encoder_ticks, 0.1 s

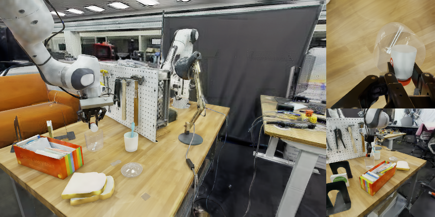R joints 6 37 11 -104 0 146 -50, 646 199 130, 6 12 -99, -89 45 0, 29. Camera 161 -475 481, 83 46 -31, 50 -87 4
2116,2469,2168,866,2051,3707,1474,29

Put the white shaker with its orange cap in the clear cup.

2121,2498,2163,872,2047,3729,1475,0
